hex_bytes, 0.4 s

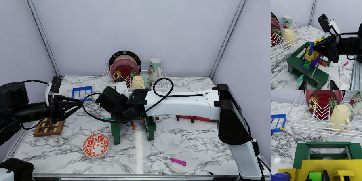R -52 460 473, -11 51 85, 99 -1 13, 13. L -211 394 387, 86 19 48, 52 -25 -82, 32. Camera 652, 1 64 77, 100 -2 0

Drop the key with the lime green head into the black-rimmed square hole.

8017FC8027F58047FC9AA800800800800800800A57
